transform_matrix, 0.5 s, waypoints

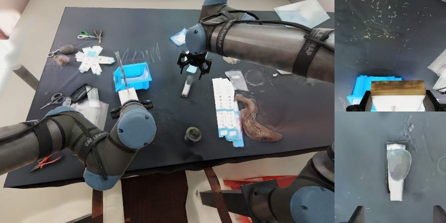R 583 -256 119, -19 10 -98, -48 -88 1, 87. L 430 33 143, 62 11 -78, -18 98 0, 69. Camera 124 -17 656, 45 -15 -88, -17 -98 8
right matrix: 0.858 -0.475 -0.193 0.583 -0.466 -0.880 0.096 -0.256 -0.215 0.007 -0.977 0.119; gripper: 0.087
left matrix: -0.766 -0.183 0.617 0.430 -0.144 0.983 0.114 0.033 -0.627 -0.002 -0.779 0.143; gripper: 0.069

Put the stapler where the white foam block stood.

right matrix: 0.859 -0.476 -0.190 0.583 -0.465 -0.880 0.098 -0.256 -0.214 0.005 -0.977 0.120; gripper: 0.088
left matrix: -0.776 -0.005 0.631 0.508 -0.003 1.000 0.005 -0.126 -0.631 0.002 -0.776 0.120; gripper: 0.058
